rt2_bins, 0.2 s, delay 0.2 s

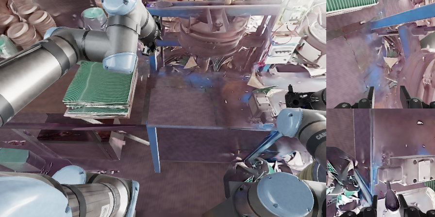R 316 -468 178, 37 0 -93, 93 0 37, 32. L 496 66 384, 61 -22 -76, 72 -27 64, 40. Camera -108 14 783, 59 4 -81, 4 -100 -2

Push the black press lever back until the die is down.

0 131 128 129 128 130 128 163 128 128 128 128 128 128 139
